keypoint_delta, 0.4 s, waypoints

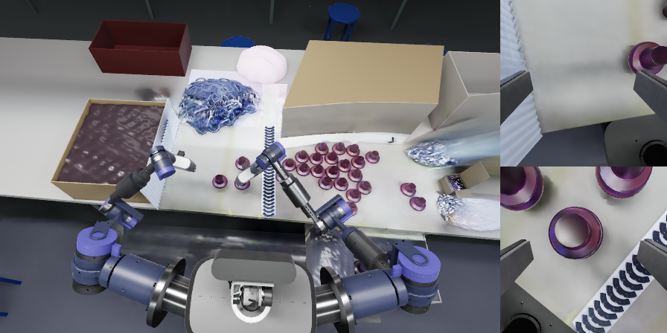R -8 1185 615, -20 94 27, 80 0 59, 89. L -294 1106 627, 9 94 33, 97 1 -26, 89. Camera 1314, 1 87 50, 100 -1 0

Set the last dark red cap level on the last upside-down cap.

R576453483494499499502500503 L500502500504501498495500501
